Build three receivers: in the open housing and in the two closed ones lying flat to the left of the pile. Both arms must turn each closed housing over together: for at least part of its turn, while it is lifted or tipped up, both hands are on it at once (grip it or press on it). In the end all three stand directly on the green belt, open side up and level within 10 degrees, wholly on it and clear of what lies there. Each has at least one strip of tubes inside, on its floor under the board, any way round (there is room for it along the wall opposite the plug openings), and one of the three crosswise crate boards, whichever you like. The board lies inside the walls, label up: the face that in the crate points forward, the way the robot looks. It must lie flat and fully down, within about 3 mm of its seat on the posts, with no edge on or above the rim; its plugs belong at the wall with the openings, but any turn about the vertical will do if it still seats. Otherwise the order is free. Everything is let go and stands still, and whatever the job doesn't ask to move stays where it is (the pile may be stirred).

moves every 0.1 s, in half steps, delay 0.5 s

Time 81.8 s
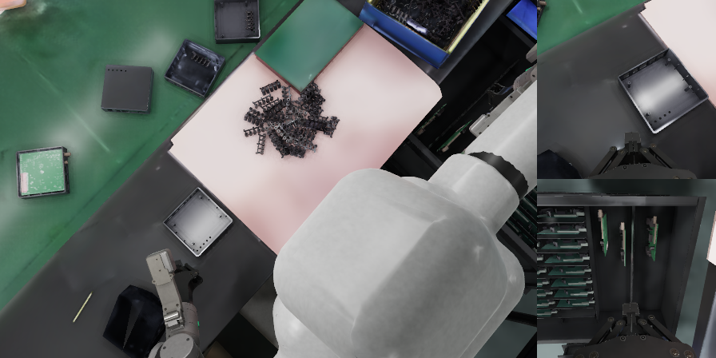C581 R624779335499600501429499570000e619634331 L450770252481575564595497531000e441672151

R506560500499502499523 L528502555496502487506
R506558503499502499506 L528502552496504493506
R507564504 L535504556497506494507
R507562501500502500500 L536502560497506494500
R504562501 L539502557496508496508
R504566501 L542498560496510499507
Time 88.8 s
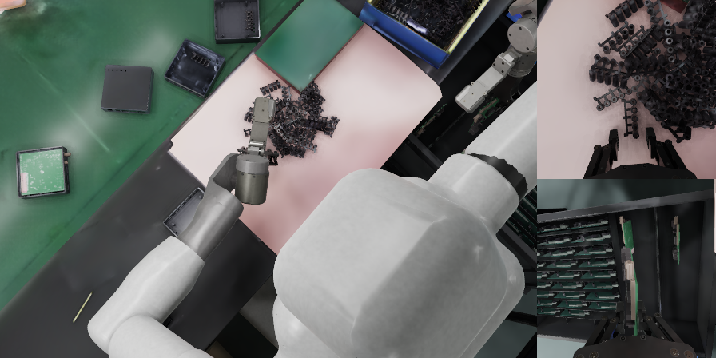C581 R622774338510596472442528576014e620636330 L493786314506591541599500486034e443703227

R435472507503504506490 L496506501497500500466
R438474507503502506490 L497504497499500501478
R435480507504500507490 L499502499500500500485
R431484508507500507490 L499502499500500500485
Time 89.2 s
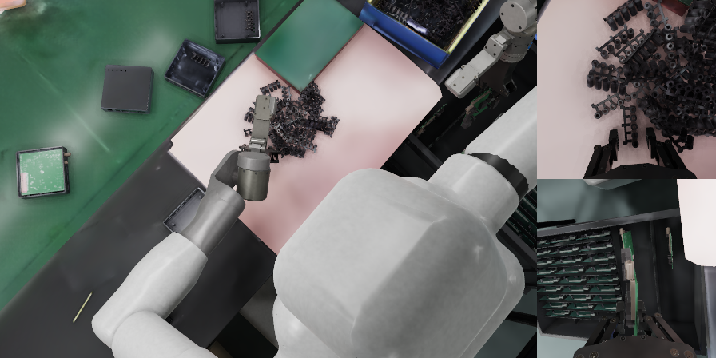C581 R612765339507595469444529577014e621631327 L494786316506591541599500485028e444703228

R432486507507500507490 L497502497500500500485
R432486507507502507490 L497502497
R428488508507502507490 L496502499
R432490507507500507490
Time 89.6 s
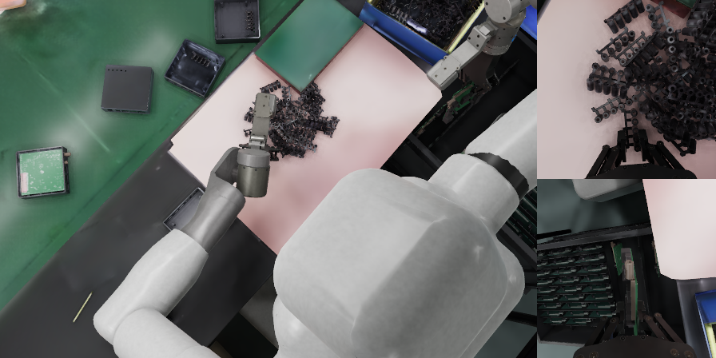C581 R599761341504596472444525579014e621629326 L494787316506591541599500485016e445703229

R431492505507498507490 L497498492
R427492507509500508490e510526504 L496492485
R429492507507500507490e510528504 L498488484
R429492510509500506490 L501476490
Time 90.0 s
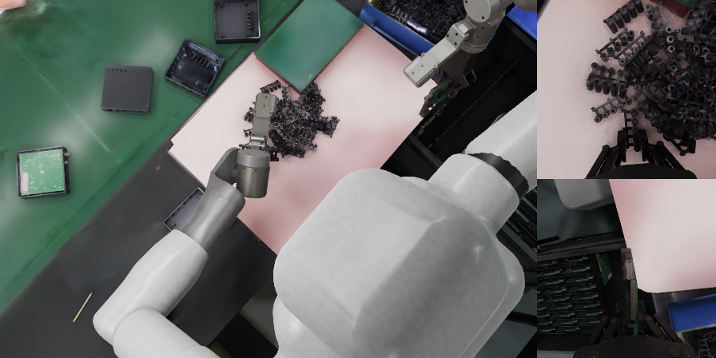C581 R586758343500597478444518581014e622630325 L494787316506591541599500485016e444703228

R425490511510498507490 L501466496
R429490510509498508490 L501464501
R431492511510498507490 L501456504
R431492514513500507490 L500450503
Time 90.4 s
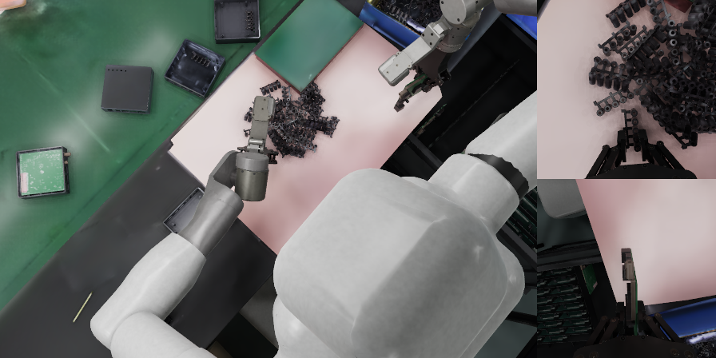C581 R574757344496598482444512582014e623634326 L493786314506591540599500485016e443703227

R432490510510500507490 L500452506
R458494506506498506490 L500470506
R466496503504498504490 L501486504
R468496508506500503490 L499494501
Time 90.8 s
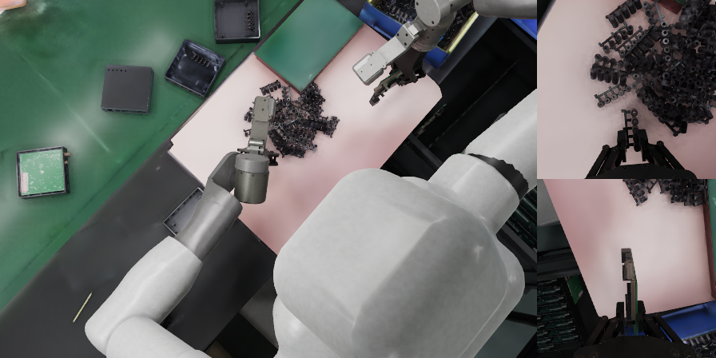C581 R559755347492599491443503582014e623640329 L493779313506592540599500485016e442701226

R465494505 L500496500
R472496503503500503490
R477496503 L503496503e497490509
R482498505503498503490 L500498503e496488510
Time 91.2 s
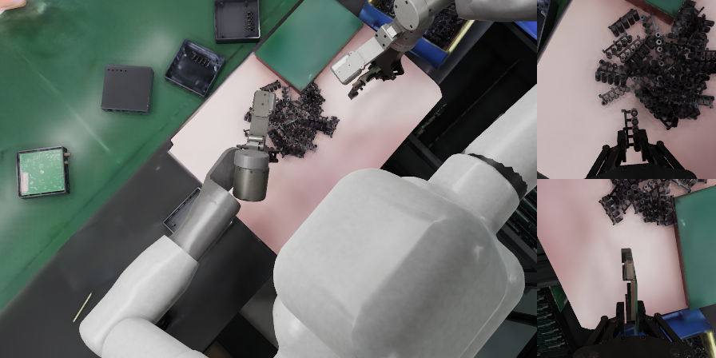C581 R551753349490599496443497582014e621645332 L493774313506591540599500485016e441700226

R485498504 L500498503
R487498502503500503490
R487498502
R487498502
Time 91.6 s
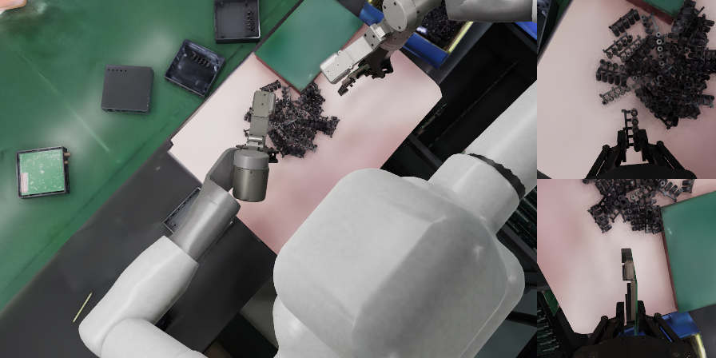C581 R546753350488599498443495582014e621648333 L493774313506591540599500486016e440699226

R486498503
R492500503
R496500501
R497500500
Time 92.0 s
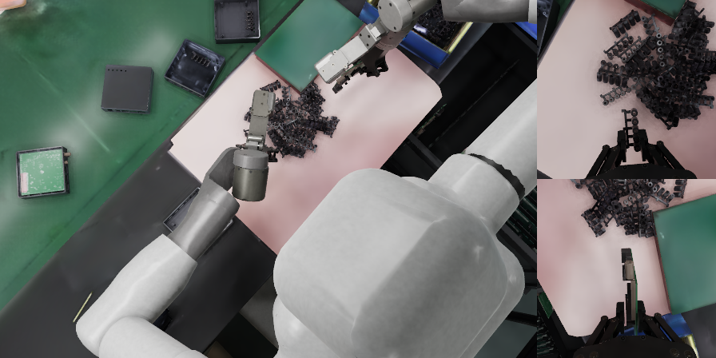C581 R544752350487599500443493582014e620649334 L493774313506591541599500485016e440699226

R499500499
L486478478500514500490
L470456457500528500490
L448464447500524503490
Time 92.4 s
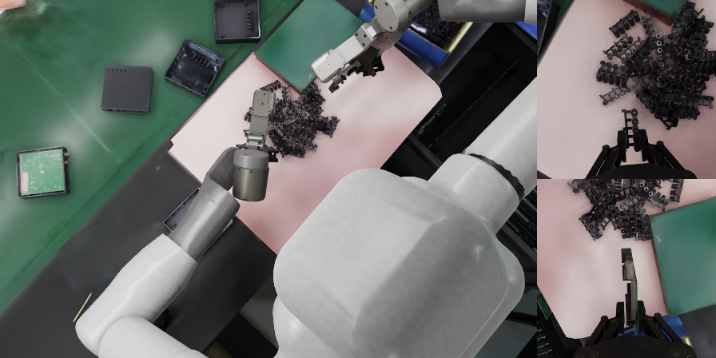C581 R543752351487599500443493582014e620650334 L493774313506591541599500485016e438697225

L448480444500518503490
L458492448499514501490e463446455
L458494448499512501490e467444454
L451494444500514503490
L455498446500512503490
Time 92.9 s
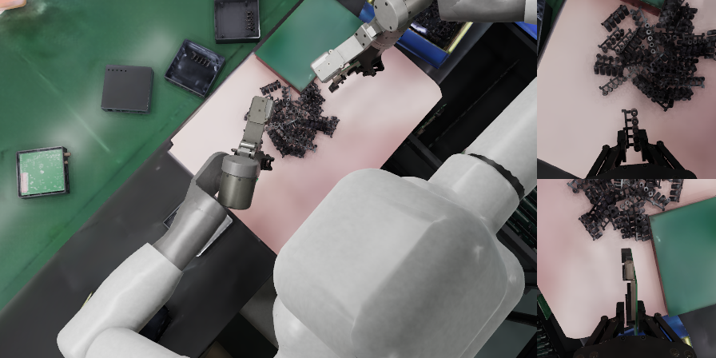C581 R543752350487599500443493582014e620650334 L487767305513591539595499470016e432690219

L457500447500510500490
L458500443500512500490
L457500447499508501490
L460502447499510501490
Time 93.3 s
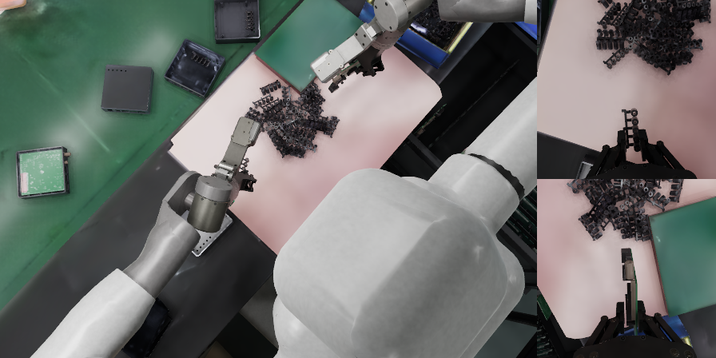C581 R543752350487599500443493582014e620650334 L479766294517591537592500460016e426681208

L454504444501512501490
L457504447500510500490
L461504448499510501490
L463504452499512501490
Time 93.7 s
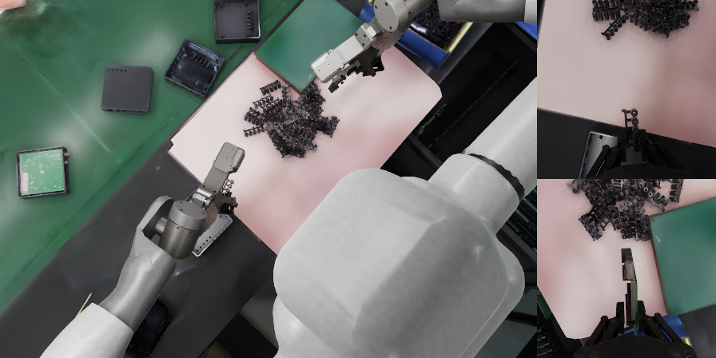C581 R542752350487599500443493582014e620650334 L472766283520591536588499452016e423673197

L467504457500510500490
L471502466500506500490
L476504471499508501490
L478504479500510503490
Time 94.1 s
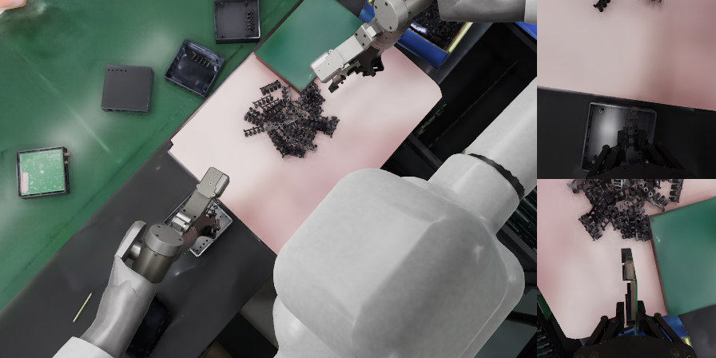C581 R542752350487599500443493582014e620650334 L465767274523591534584500445016e423668188

L481502482500510500490
L486502486500508500490
L484502488499506501490
L488502486500506500490
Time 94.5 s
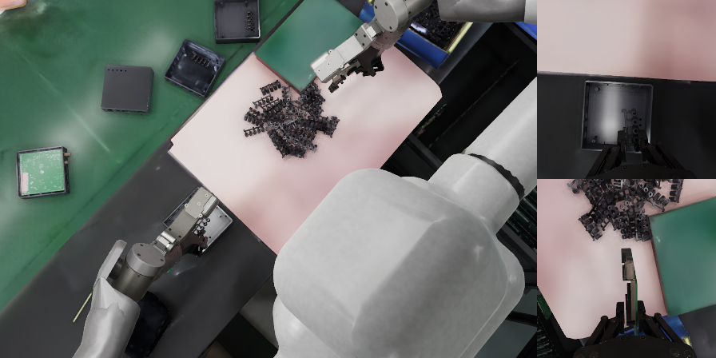C581 R542752350487599500443493582014e620650334 L460768266526591532578500438016e424664181

L487502487501506501490
L487502487500506500490
L493500493
L493500499
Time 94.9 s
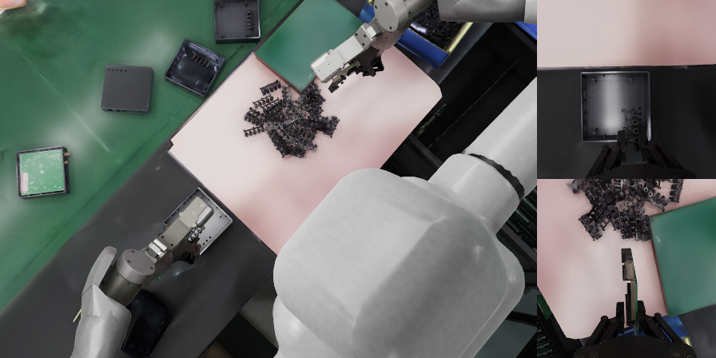C581 R542752350487599500443493582014e620650334 L458768263528591530574499433016e425663179

L496500499
L496500499
hold
hold
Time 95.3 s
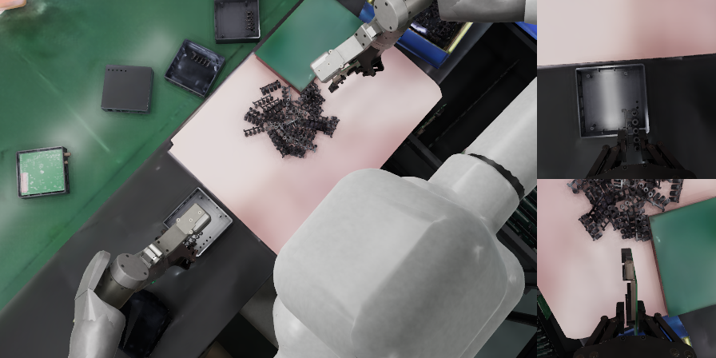C581 R542752350487599500443493582014e620650334 L457768262529591529572499430016e425662178

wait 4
R494502506504500501490e499502501
R482504521509498503490e493514507
R462508542514498505490e486532514
R442508563519498510490e478548520
R421508579524500512490e471562524
R404504593529502517490e461576526
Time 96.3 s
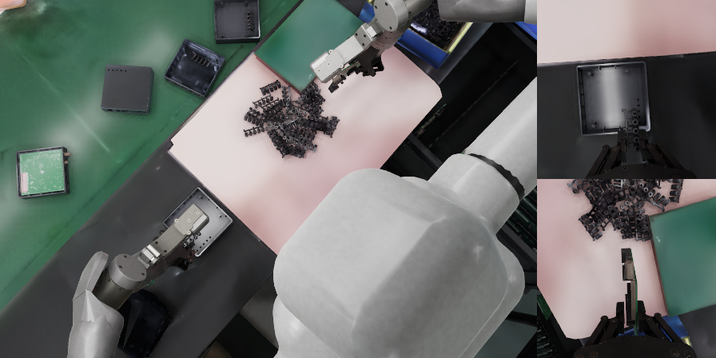C581 R542752351487599501443491582014e619652335 L456768262529591529572499431016e425662178

R393502596531504519490e454588522
R388500598531508519490e445598516
R384496597531512522490e434604508
R387492594530518524490e426606498
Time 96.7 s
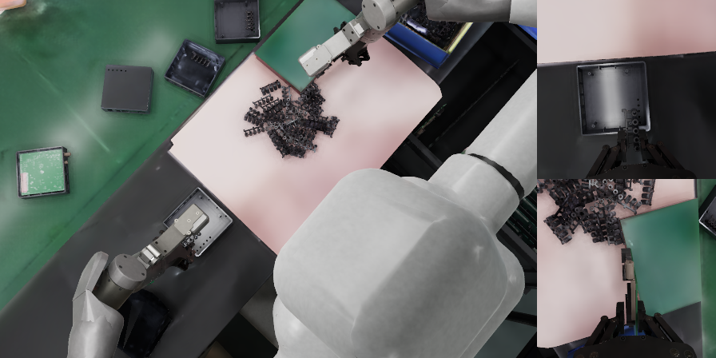C581 R529754366479596517443474578014e614662339 L456768262529591529572499431016e425662177

R395494585529524522490e418606487
R406500576524528521490e411606477
R422508561520530517490e408600463
R440518545517532514490e407592452
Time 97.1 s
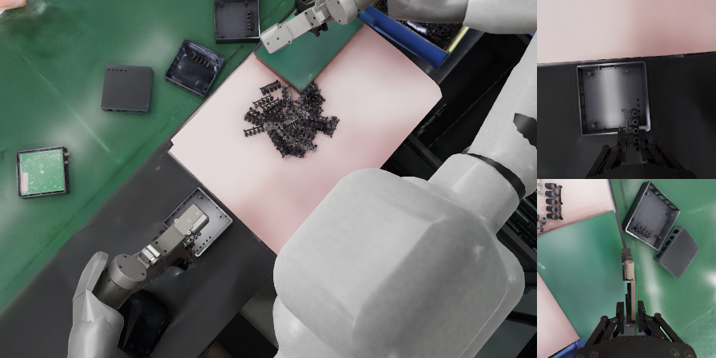C581 R508753384469587539451450572014e604678341 L456768262529591529572499431016e425662177

R452530526513532513490e409582442
R466542509509532506490e410572435
R474550492504530501490e411560431
R480554475503526500490e420548428
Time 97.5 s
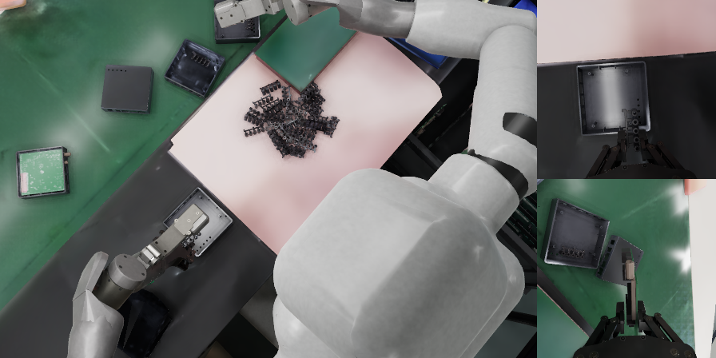C581 R488752402468570564475429566014e584701335 L456768262529591529572499431016e425662177

R485554463500524497490e430538429
R488554455499520496490e435528435
R491548455497516494490e447518443
R495540456497512494490e458512451
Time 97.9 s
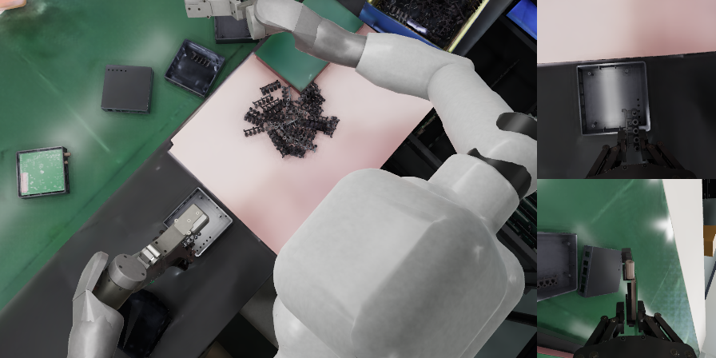C581 R481759404481563575491423563014e567715323 L456768262529591529572499431016e425662177

R495528465499508496490e470508462
R498518479499506496490e483504478
R501510493e491500492
R501502499
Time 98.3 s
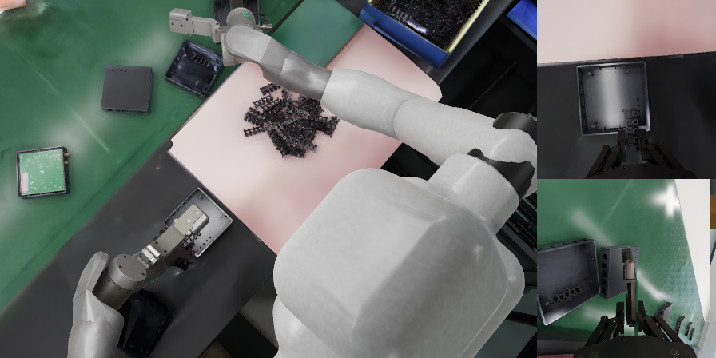C581 R479768396493563577496422563014e555720312 L456768262529591529572499431016e425662177

hold
hold
hold
R500518500
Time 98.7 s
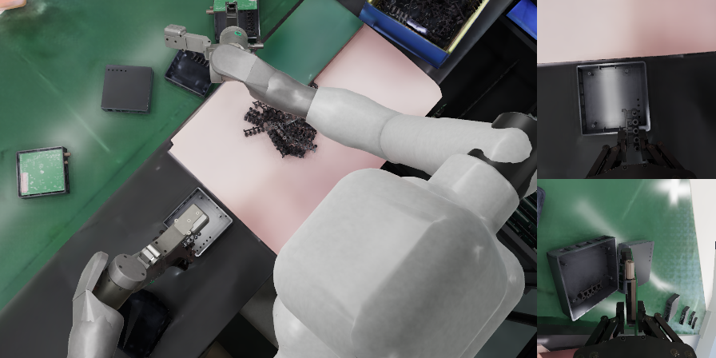C581 R478771392497564577496423564014e551721307 L456768262529591529572499431016e425662177

R499536499
R500548494499500501490
R501550493
R501540504
R502528516
R500518523
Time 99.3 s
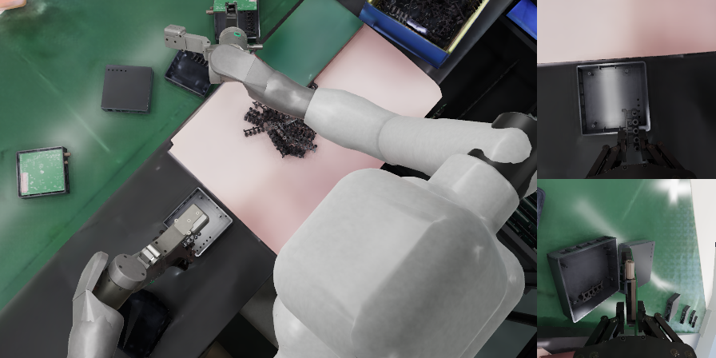C581 R477775393496563578497422563014e549722305 L456768262529591529572499431016e425662177

R498518523
R499512513499502501516
R500502506499502501516
R499498501500500500513
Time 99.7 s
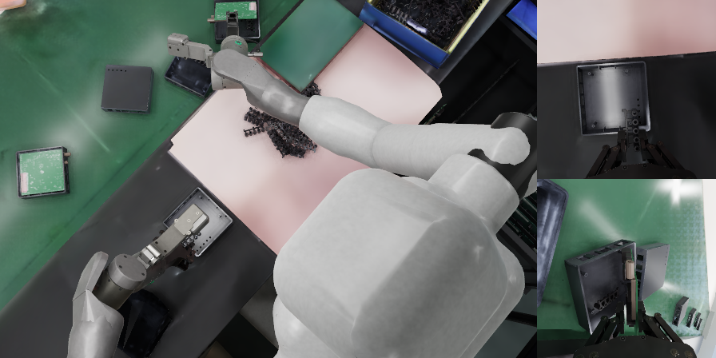C581 R478782394496564577497423564014e546721303 L456768262529591529572499431016e425662177

hold
hold
hold
hold
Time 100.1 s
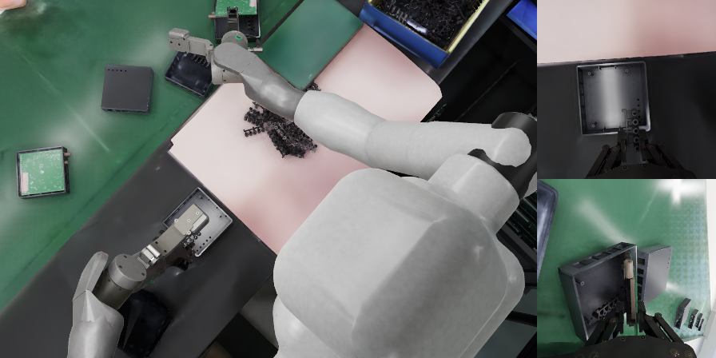C581 R478784396497564577498423564025e544720304 L456768262529591529572499431016e425662177

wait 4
R501512496484500499500
R501524493467500499500
R500518492465500499500
R500516483465500499500
R500494472475500500500
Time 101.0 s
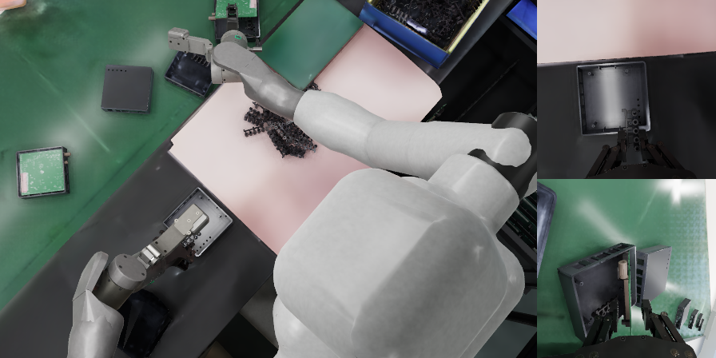C581 R477785396497566575498425566028e544719306 L456768262529591529572499431016e425662177

R501472467484500499500
R499442463503498500500
R502424463516498501500
R498456473511498503500
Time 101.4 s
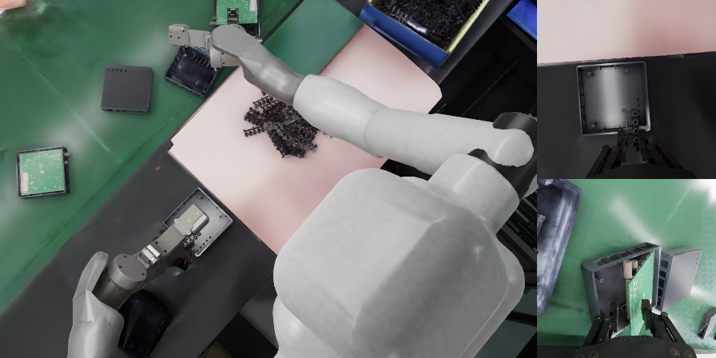C581 R478790392497582558497442582028e544718310 L456768262529591529572499431016e425662177

R497490489e505508489
R501502499
R500502497
hold
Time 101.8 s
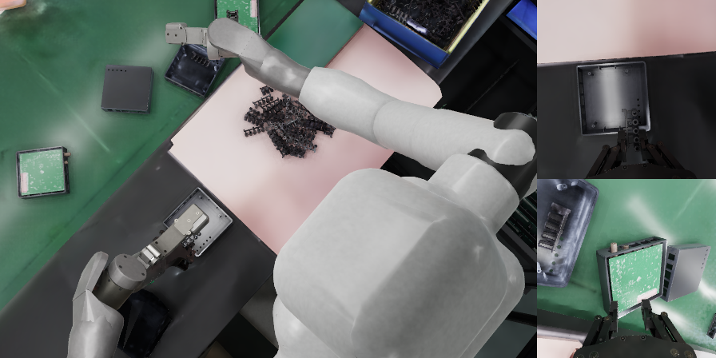C581 R478779385498582557497443582028e548718313 L456768262529591529572499431016e425662177

hold
hold
hold
hold
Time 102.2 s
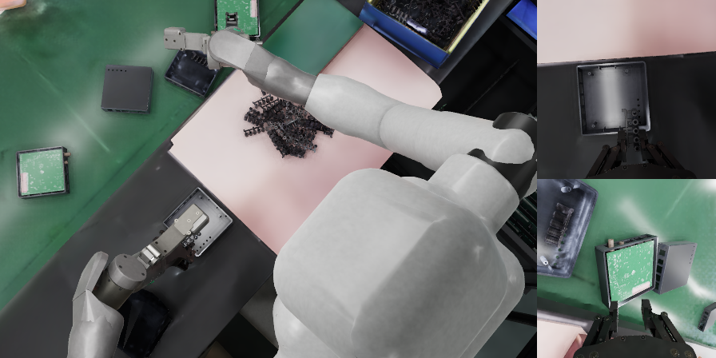C581 R478777384497581558497442581028e551719312 L456768262529591529572499431016e425662177

R501498504501498499500e503500503
R503490517506494500500e511498511
R505478535511486500500e527496524
R508466549518478498500e540494533
R511456558523472497500e554488542
R509452556524466495500e564482549
R508450549525460494500e576474554
R508452532527454493500e586464555
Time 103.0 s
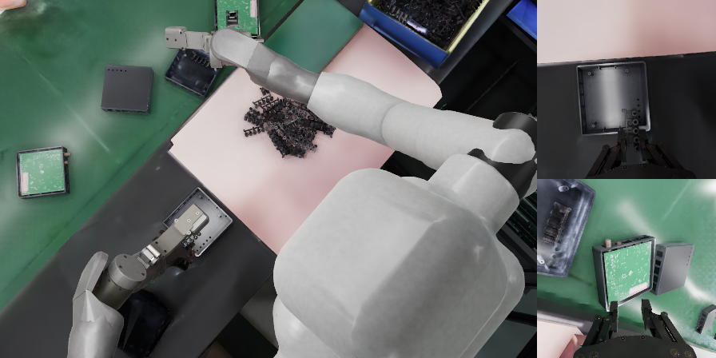C581 R478774389492578562491438578028e555719315 L456768262529591529572499431016e425662177

R510460513524448490500e593454554
R513474487517444488500e598444551
R522490463511442489500e600430547
R536506437504442487500e600418541
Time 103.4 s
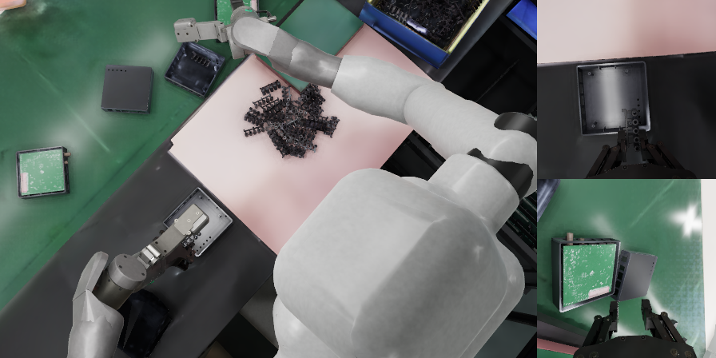C581 R479766398479569569474428565028e567715323 L456768262529591529572499431016e425662177

R554522413497444486500e597408532
R571530393488446486500e591400524
R591536377481452485500e584394514
R606532371474460486500e575390506
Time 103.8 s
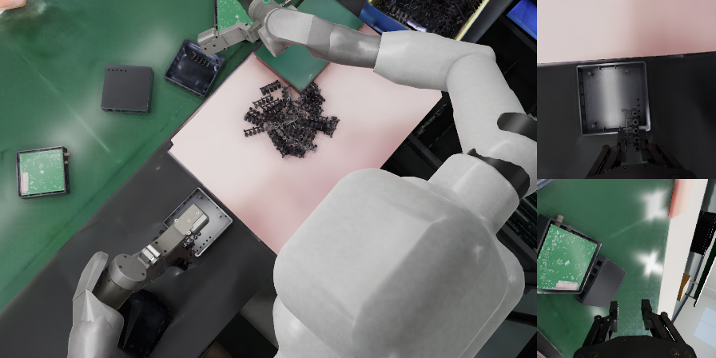C581 R482760394453563561446424537028e588701334 L456768262529591529572499431016e425662177

R615526367467468488500e564388498
R620512371466478489500e554390491
R616500375463486492500e545396485
R603488385465492493500e535404481
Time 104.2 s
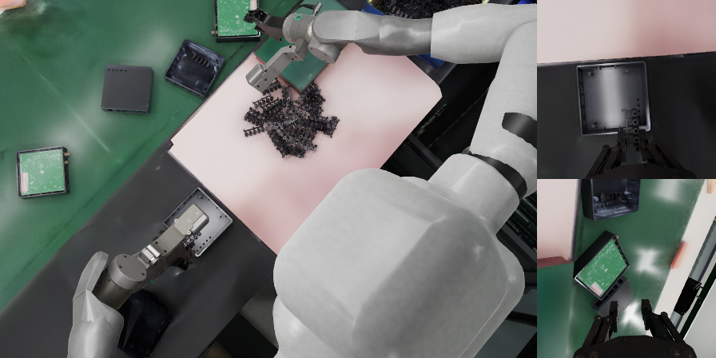C581 R496766371440573534429433521028e605682339 L456768262529591529572499431016e425662177

R586478405469498495500e525416480
R568472421473502499500e517426480
R554476438479504499500e511440483
R540482456483506497500e508458486
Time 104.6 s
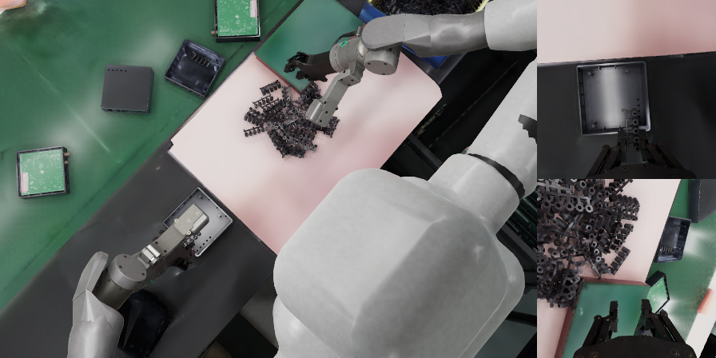C581 R519768345442581504422443527028e616661337 L456768262529591529572499431016e425662177

R522488474490504499500e504476490
R507494493e501490496
hold
hold
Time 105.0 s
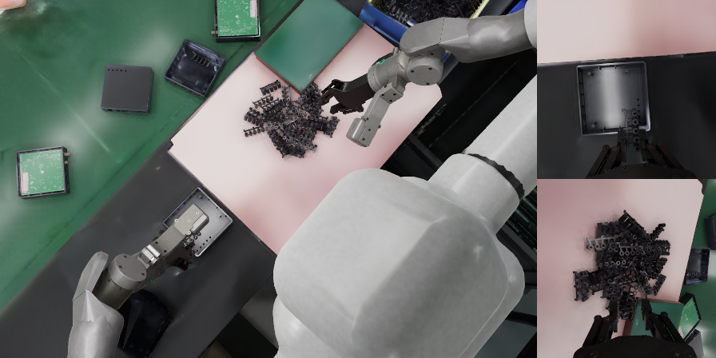C581 R532763329443581489422450538028e620648334 L456768262529591529572499431016e425662177

hold
hold
R534522499497508494500e500496500
R627572501493524476500e497484500
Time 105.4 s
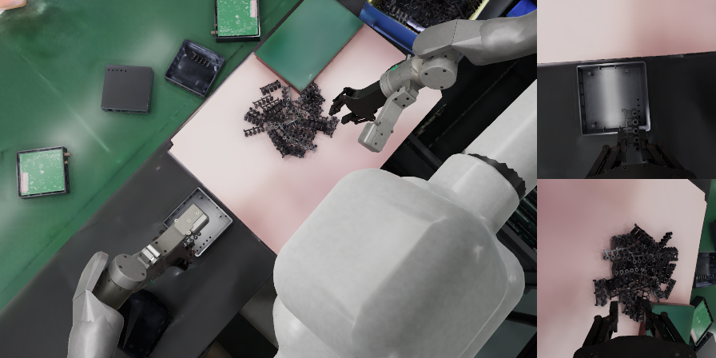C581 R533761327443581488422451540028e620644333 L456768262529591529572499431016e425662177

R756618495489542451500e492470500
R695580491492528462500e493478502
R750560475496528452500e489474503
R838538471502536438500e480468506
R763522471499522449500e486476506
R710486470501512459500e486484506
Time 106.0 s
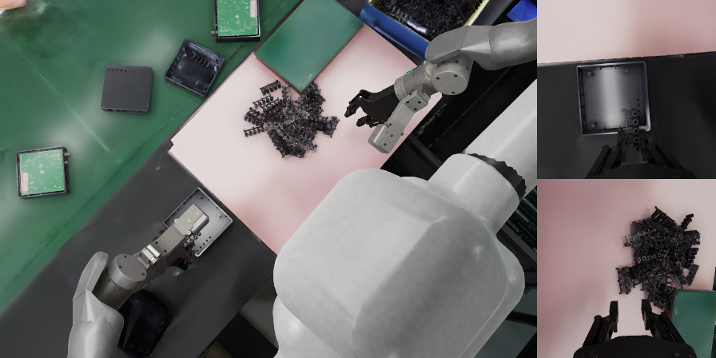C581 R562776327457590493424468556028e619641333 L456768262529591529572499431016e425662177

R669476480505510469500e487486504
R616480484500504477500e492490503
R525494494
hold
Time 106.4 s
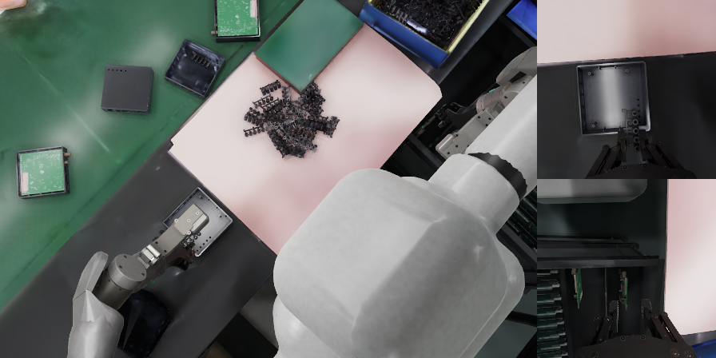C581 R613782323488599499429492570028e617636334 L456768262529591529572499431016e425662177

hold
hold
R501530501 L516522512
R501560501 L531544525
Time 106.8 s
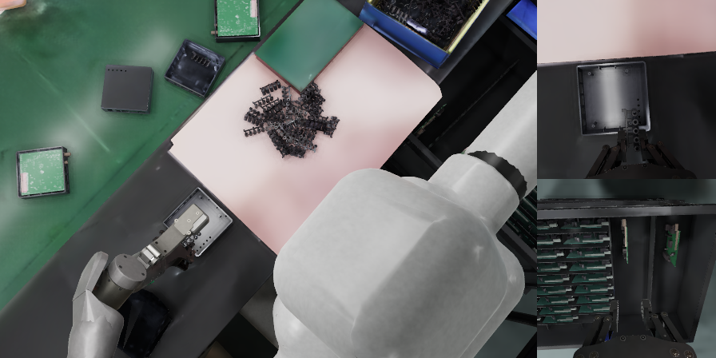C581 R630778320499600500431499572028e615635334 L456768262529591529572499431016e425662178

R497564500 L539544523499500501490
R497564503 L526546514
R499570504 L519552510
R497562503 L513548504
R497562503 L511534500
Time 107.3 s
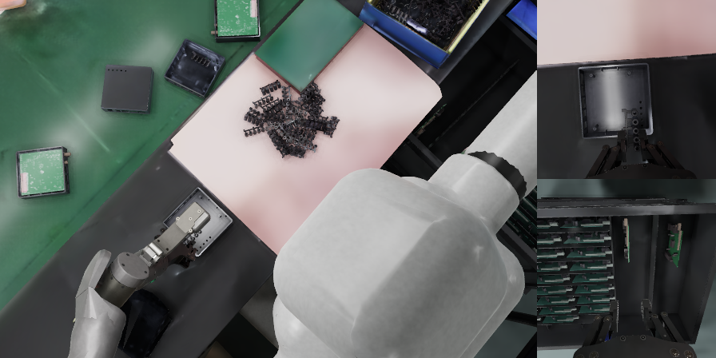C581 R631786320500600500430500572028e617641335 L459773265528591530572500431016e424665182

R499568504503500500500 L506524500
R496562501 L504518499
R496564501 L504510499500500500514
R499570504 L504504499500500500508
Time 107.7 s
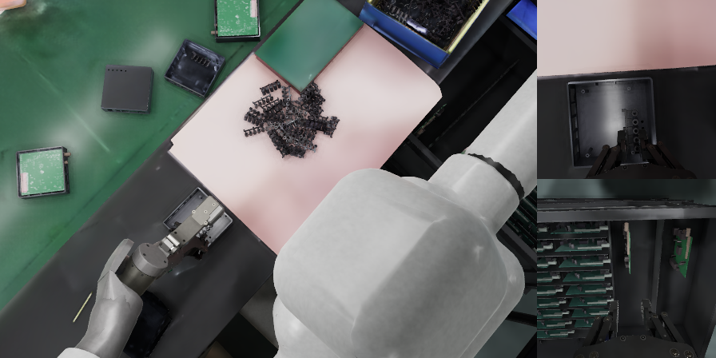C581 R631798321500600500430500572028e619654335 L462782267527592530573501431016e423670188

R496562501 L503502500500500500505
R496562501
R496570501
R496562501
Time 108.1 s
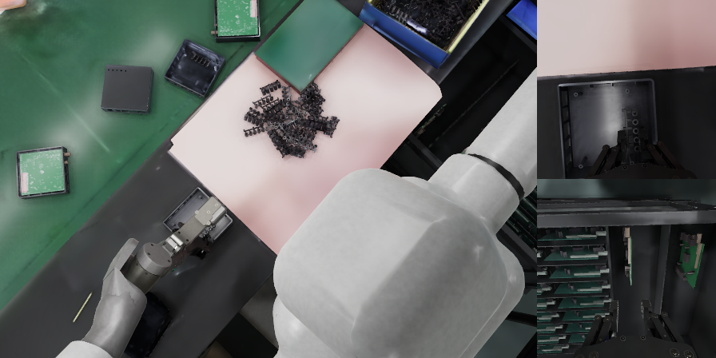C581 R631811321500600501430499572028e619666334 L462785267527592530573500431020e423671190

R499562501
R499570501
R497562497
R499548499 L499470499
